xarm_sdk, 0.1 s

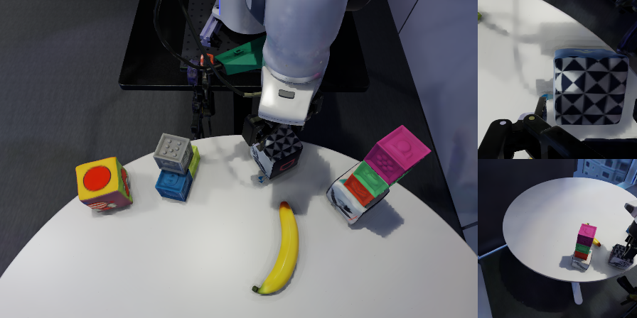R 365 53 100, 0 0 -100, -51 86 0, 88. Camera 673 -19 615, -45 -1 -89, -2 100 0
arm.set_servo_cartesian([364.6, 52.8, 100.1, -180.0, 0.3, -149.3])
arm.set_gripper_position(849)

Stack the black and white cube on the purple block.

arm.set_servo_cartesian([363.9, 53.5, 96.4, -180.0, 0.0, -149.3])
arm.set_gripper_position(850)
